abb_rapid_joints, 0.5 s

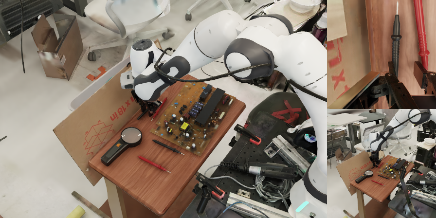R joints 2 52 4 -91 -5 143 -86, 670 78 20, -3 0 -100, -99 -10 3, 34. Camera -7 684 1165, 43 -45 -78, -72 -70 0
MoveAbsJ [2.4,52.5,4.3,-90.9,-5.5,142.5,-86.1], vmax, fine, tool0;
g_MoveTo 34.4;

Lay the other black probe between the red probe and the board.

MoveAbsJ [2.3,53.8,4.3,-89.8,-5.5,144.7,-86.2], vmax, fine, tool0;
g_MoveTo 33.8;
